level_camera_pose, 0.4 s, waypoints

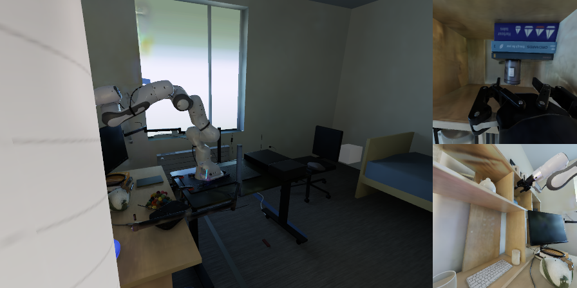R -841 124 1019, -92 23 -31, 33 4 -94, 88. Camera 784, 0 29 96, 100 0 0
R290531505408523469533504406088

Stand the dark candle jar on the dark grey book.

R295530507409525467534501406089
